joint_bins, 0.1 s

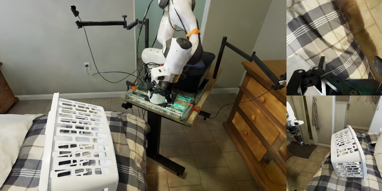R joints 6 -35 29 -155 1 119 28, 299 148 345, 5 -27 -96, -5 96 -27, 84. Camera 934 454 900, -69 -43 -59, -53 85 0

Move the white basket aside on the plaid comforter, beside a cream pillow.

124 133 122 133 124 129 118 254
